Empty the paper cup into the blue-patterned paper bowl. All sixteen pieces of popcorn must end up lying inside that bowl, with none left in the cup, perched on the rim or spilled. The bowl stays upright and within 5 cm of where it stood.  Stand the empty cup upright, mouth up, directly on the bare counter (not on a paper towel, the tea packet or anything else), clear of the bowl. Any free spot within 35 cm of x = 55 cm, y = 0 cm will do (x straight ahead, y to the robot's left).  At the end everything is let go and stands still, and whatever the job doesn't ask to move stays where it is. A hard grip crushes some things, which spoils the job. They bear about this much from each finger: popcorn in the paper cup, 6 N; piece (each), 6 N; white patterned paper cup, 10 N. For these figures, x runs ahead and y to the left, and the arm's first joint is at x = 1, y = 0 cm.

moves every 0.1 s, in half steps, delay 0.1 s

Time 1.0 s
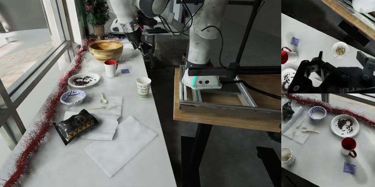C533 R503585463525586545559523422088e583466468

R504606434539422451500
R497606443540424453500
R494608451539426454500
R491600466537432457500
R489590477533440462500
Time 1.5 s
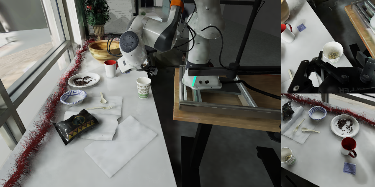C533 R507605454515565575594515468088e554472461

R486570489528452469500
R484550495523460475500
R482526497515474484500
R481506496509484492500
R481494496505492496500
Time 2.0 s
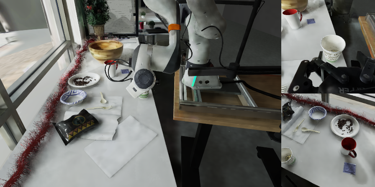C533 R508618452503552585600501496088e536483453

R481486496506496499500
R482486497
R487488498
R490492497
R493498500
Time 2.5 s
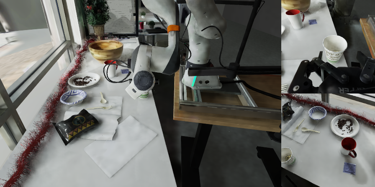C533 R506617452502550586600500498088e535484453

R496500502
hold
hold
hold
hold
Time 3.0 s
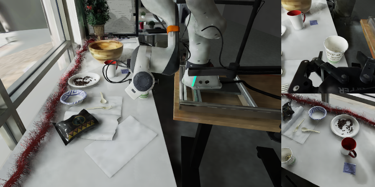C533 R505617452502549587600500498088e535485452

hold
R500520507503500500500
R501540516506500499500
R502570531514500501500
R503594542522500501500
R506600552526502502500
R507598555526504502500
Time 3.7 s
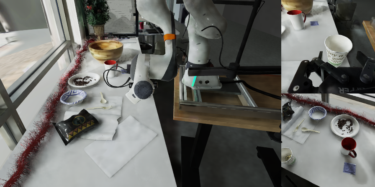C533 R505625457500543590600499500088e529491450

R505580554518504503500
R502562551512504504500
R502542544504504505500
R501526538501502506500
R503518530498502506500
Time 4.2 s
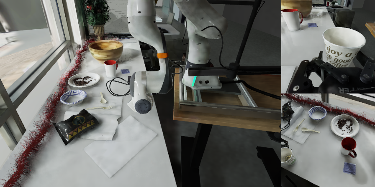C533 R505637468501533595600498500088e519504446

R505516524496502505500
R509516514494504505500
R513514510492504504500
R514514505492504504500
R513514502492504504500
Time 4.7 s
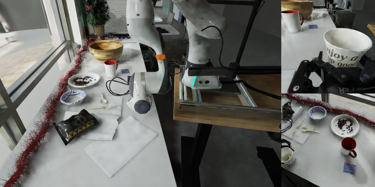C533 R504638471501531595600498500088e518505446

R513514502492504504500
R513514502492504504500
R512510504493502502500
R509506504
R506500502
R502498497
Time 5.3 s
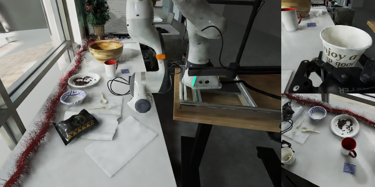C533 R505640472502533594600500498088e518505447

R501494496
R498494496
R498494499
R497494500
R499496502
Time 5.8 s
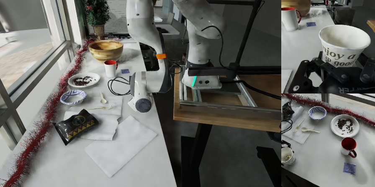C533 R506640472501534594600500499088e518505447

hold
hold
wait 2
R500500500500500500493
R500498500500500500493
R500496500500500500495
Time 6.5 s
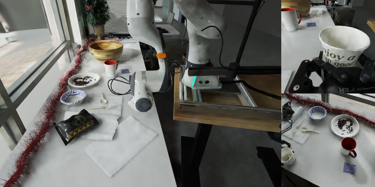C533 R506640472501534594600500499083e518504448

R500494500
R499484502508500499500
R500474503517500498500
R500450503521500498500
R500430500526500499500
R500412493521502498500
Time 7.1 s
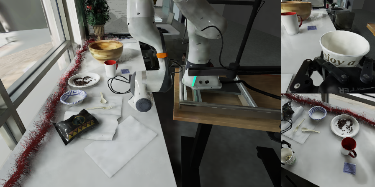C533 R505636474500530596600500499081e519503448

R503400490514502498500
R504406488508504496500
R507414490505502496500
R511438496505502496500
R515458496505504496500
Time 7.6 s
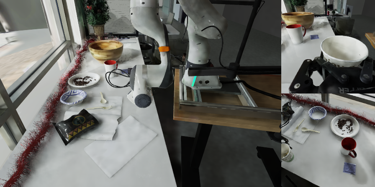C533 R504624473500525597600501500081e523497448

R517474498505504496500
R515482496505504496500
R514486495505504496500
R512486494505504496500
R509486494505502496500
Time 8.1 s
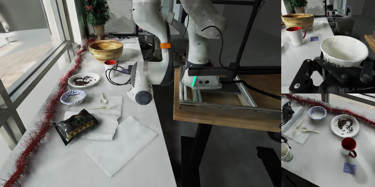C533 R505621473500524597600501499081e525495448

R503490492
R500494493
R496498495
R497500498
R496502499
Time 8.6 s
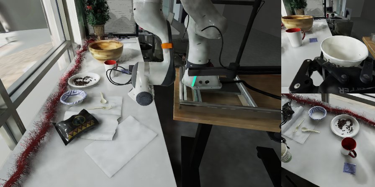C533 R506619472501522597600500499081e526494447

hold
hold
R500504503
R500504503
R500504503
R500504503
R500504503
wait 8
R467500501500490500500
R439500502500478500500
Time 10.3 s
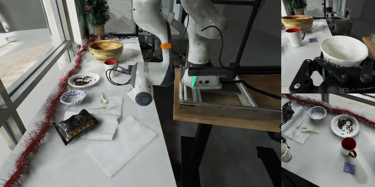C533 R505619473501522598600500499081e526495447

R389500505500458500500
R356502506502442501500
R338504504502432501500
R334506502501430498500
R336506500502430497500
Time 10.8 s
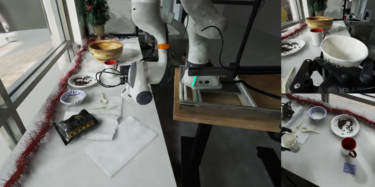C533 R483619474474520595597501526081e525495448

R338506500502432494500
R340506501506432489500
R343508500510432483500
R349510502519432474500
R355512504524434468500
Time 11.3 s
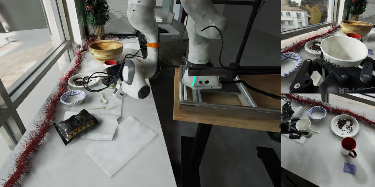C533 R450618475438516577577495564081e524495451

R366514503532440464500
R374516501539444461500
R384518499546450462500
R391522496549454461500
R396526495551460461500
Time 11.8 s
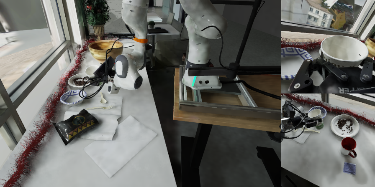C533 R425618477418515555547464580081e521497456

R402528494553464462500
R410528493555472463500
R418528494555476463500
R431528489555480463500
R439528485555482466500
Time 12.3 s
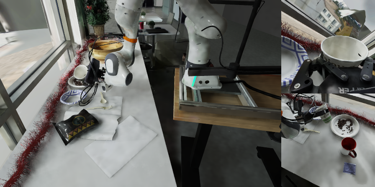C533 R408619479413515546523430567081e517502457

R455526479554482468500
R468526476552482467500
R479526475549484467500
R488524476549486467500
R492520477547486470500
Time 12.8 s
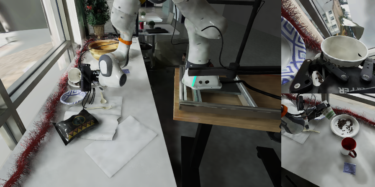C533 R401620478412515544505408539081e515506454

R497520478545488469500
R497520478544490471500
R498520479543492472500
R498520479540492473500
R498522479540492473500
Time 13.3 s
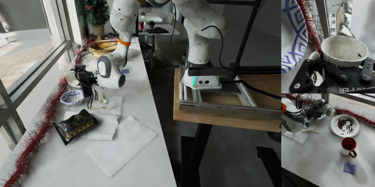C533 R399620475411514543489401510081e515507451

R497522480539492471500
R497520480537492473500
R497518480537492473500
R498518479537492473500
R498520479537494473500
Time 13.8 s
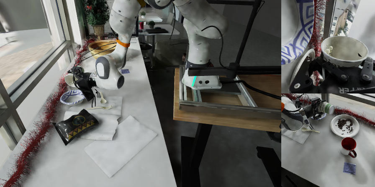C533 R397621472411515543477404484081e515509448

R498520479536494475500
R498522479535494476500
R500522480532494477500
R500524483525494479500
R501522486522494481500
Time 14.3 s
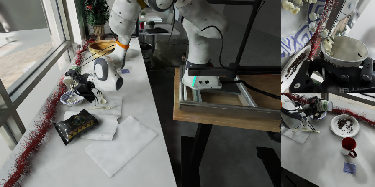C533 R396621469411514543468413463081e516510445

R502520491514496485500
R504520495510498487500
R505520496504500491500
R508520496502500491500
R508520496502500491500
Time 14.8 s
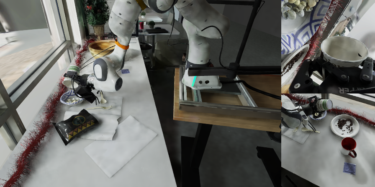C533 R396621468411514543465417455081e516511444

R508518496502500491500
R505516496500500493500
R502510497
R501506498
hold
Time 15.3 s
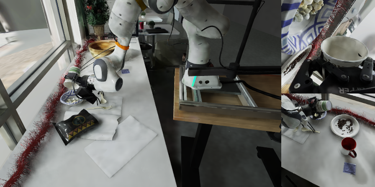C533 R396623467411517543462419455081e516511443

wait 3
R502496504492502504500
R507494508484506508500
R516488515472512514500
R525484521461516519500
R538478533452520524500
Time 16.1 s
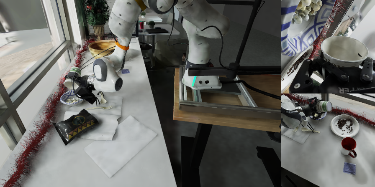C533 R397624468412518545463415462081e516511443

R552472544446522529500
R571468558439526535500
R587466567434530538500
R601464575431532543500
R612464581428534546500
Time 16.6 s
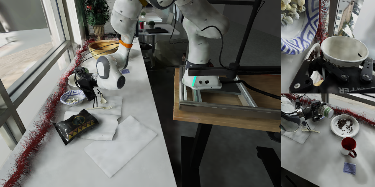C533 R404623476416519551476403498081e517507446

R615466583429534549500
R618468583426536552500
R613472579428536556500
R610474574430536558500
R600480567430536560500
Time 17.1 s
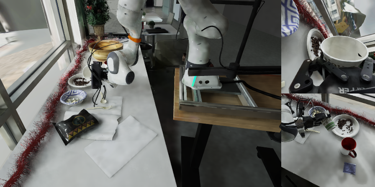C533 R421622492423521561509410542081e520500452

R591484558432536562500
R579490548434536563500
R569494541434536566500
R556500532437536568500
R545504526439536569500
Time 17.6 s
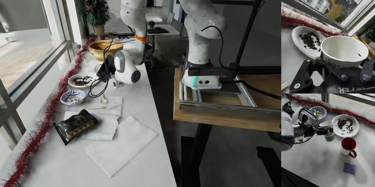C533 R435625503431523569548444567081e520497457

R534516518442536569500
R528528513443536570500
R517542508461526553500
R506554505475516537500
R500552503489508522500
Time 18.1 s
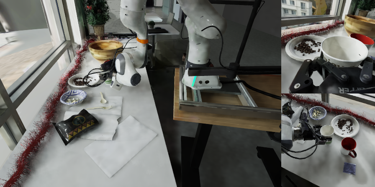C533 R441630506438525575575488566081e517500459

R499548502495504516500
R497530500498504513500
R497514498499502512500
R496500499499502512500
R497492500499502512500
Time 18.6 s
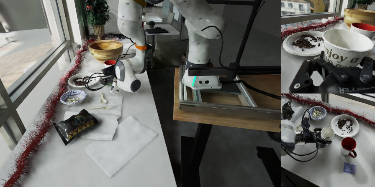C533 R441638507439524575576493564081e513507458

R500488500497502510500
R500488500498502509500
R503490500500502507500
R503492500
R503494500
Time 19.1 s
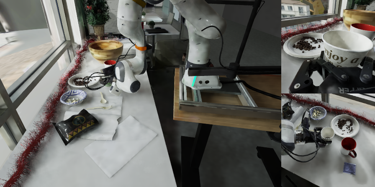C533 R441638507439522576577496563081e512507459

R503498500
hold
hold
R504498498500498500507
R505498496500498500507
R513496482500498500505
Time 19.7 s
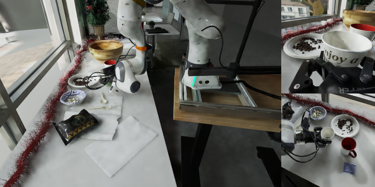C533 R441637507439522576577497563085e512507459

R521492471
R539484447495500496500
R558472429492500494500
R558458429476500482500
R553446435463500470500
